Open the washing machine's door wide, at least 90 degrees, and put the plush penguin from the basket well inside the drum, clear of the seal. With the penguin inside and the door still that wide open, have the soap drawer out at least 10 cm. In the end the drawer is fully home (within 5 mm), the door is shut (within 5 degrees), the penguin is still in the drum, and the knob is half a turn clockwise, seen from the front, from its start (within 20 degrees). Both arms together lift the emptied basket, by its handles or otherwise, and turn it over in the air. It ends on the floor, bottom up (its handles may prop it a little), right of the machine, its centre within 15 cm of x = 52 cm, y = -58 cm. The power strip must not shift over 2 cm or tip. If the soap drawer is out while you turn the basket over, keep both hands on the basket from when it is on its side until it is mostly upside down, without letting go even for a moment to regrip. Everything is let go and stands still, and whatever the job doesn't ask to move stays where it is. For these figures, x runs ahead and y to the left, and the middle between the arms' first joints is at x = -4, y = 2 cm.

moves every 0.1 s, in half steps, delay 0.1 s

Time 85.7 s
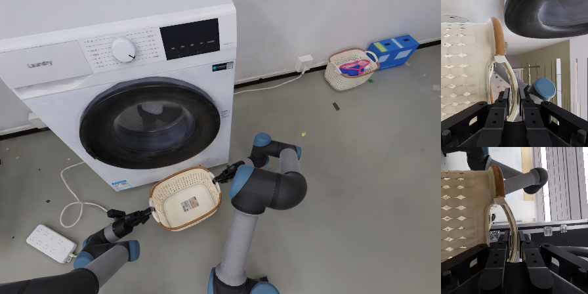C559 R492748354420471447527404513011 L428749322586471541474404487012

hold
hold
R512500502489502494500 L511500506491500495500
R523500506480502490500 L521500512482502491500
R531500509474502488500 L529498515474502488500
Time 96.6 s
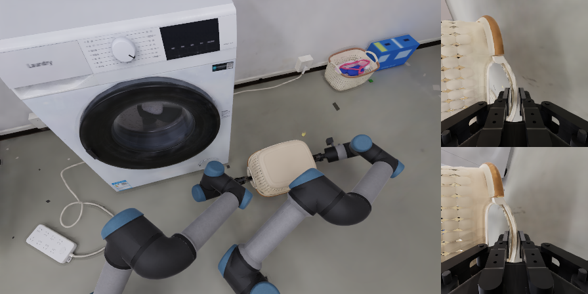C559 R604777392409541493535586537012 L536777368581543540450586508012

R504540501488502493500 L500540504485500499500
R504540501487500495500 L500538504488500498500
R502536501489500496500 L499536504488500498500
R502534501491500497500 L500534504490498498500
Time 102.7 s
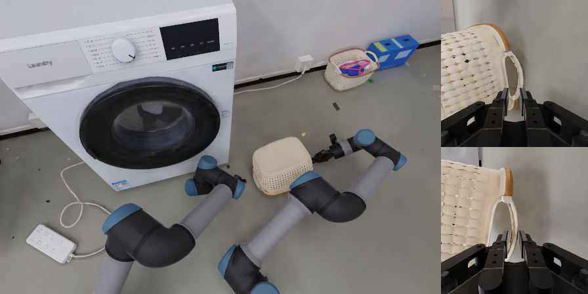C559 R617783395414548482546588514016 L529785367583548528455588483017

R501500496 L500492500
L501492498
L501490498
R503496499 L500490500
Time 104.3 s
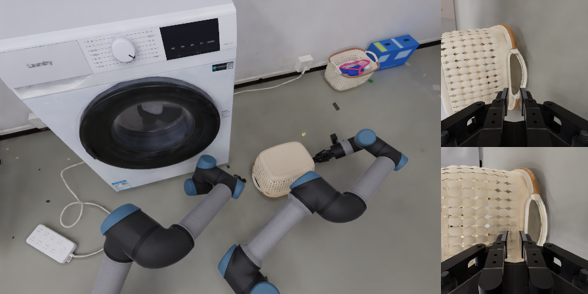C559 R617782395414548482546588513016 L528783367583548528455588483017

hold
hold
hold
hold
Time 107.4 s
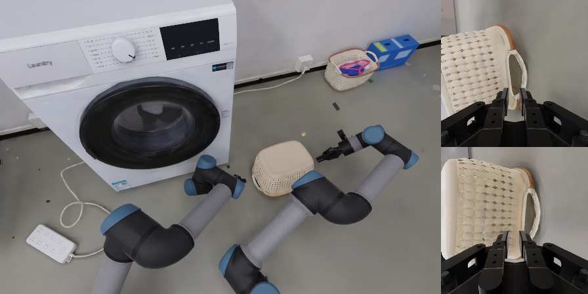C559 R625775394422561484558579517016 L528783367583548528455588483017

done
